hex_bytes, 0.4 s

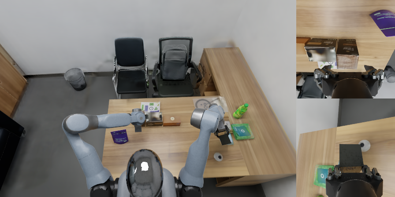R 552 1163 460, 44 88 -19, -90 43 -10, 62. L -80 1138 613, -3 86 51, -100 0 -6, 103. Camera 1349, 0 82 57, 100 1 0

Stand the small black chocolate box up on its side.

70592F7C5792923485CCC800800800800800800000
